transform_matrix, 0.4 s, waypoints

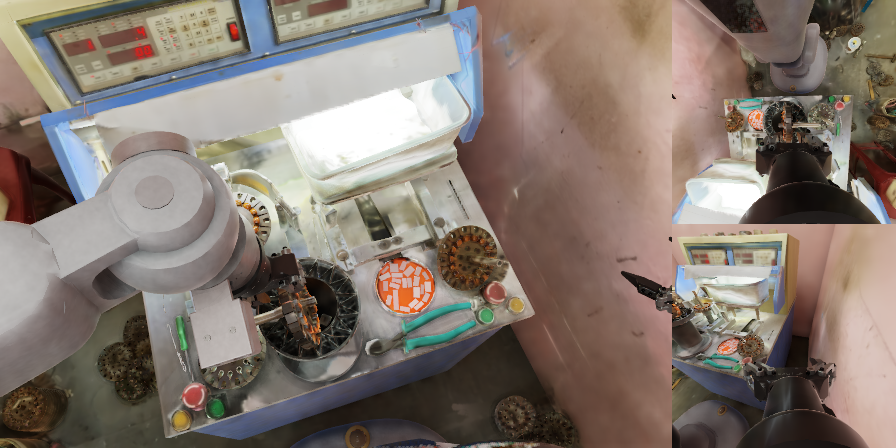R 295 -446 167, 74 30 -61, 37 -93 0, 101. L 306 89 250, 10 -18 -98, -10 98 -19, 39. Camera 118 54 832, 42 -8 -90, -18 -98 0
right matrix: 0.563 0.374 0.737 0.295 0.224 -0.927 0.300 -0.446 0.795 -0.004 -0.606 0.167; gripper: 0.101
left matrix: -0.990 -0.097 0.103 0.306 -0.114 0.977 -0.180 0.089 -0.083 -0.190 -0.978 0.250; gripper: 0.039

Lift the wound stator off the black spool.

left matrix: -0.990 -0.095 0.102 0.306 -0.113 0.977 -0.181 0.087 -0.083 -0.191 -0.978 0.242; gripper: 0.033
